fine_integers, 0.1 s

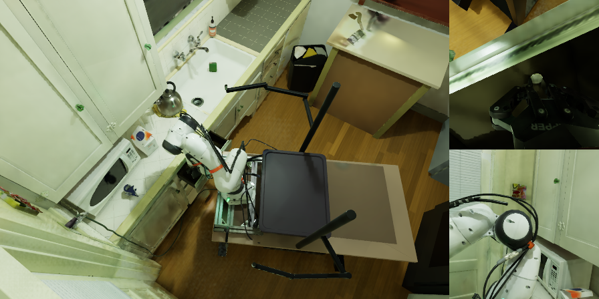R 268 -185 -180, -2 0 -100, 78 62 -1, 27. Camera -25 549 1644, 5 -46 -89, -99 -11 0
26843,-18547,-17984,-13556,-28174,110,2730

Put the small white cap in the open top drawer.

26941,-18740,-18175,-13394,-28399,45,44
